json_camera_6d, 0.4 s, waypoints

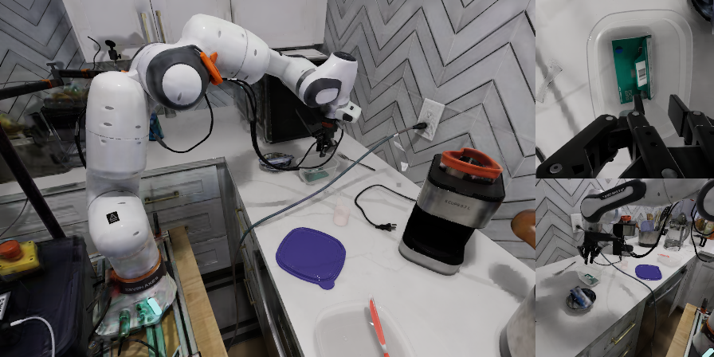R 195 -99 963, -5 68 73, -29 -71 65, 30. Camera 592, -2 -82 -57
{"arm": {"position": [0.195, -0.099, 0.963], "rotation": [-0.956, 0.178, -0.231, -0.288, -0.707, 0.645], "gripper": 0.030}}

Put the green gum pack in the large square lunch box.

{"arm": {"position": [0.186, -0.038, 1.025], "rotation": [-0.911, 0.246, -0.331, -0.406, -0.682, 0.609], "gripper": 0.030}}
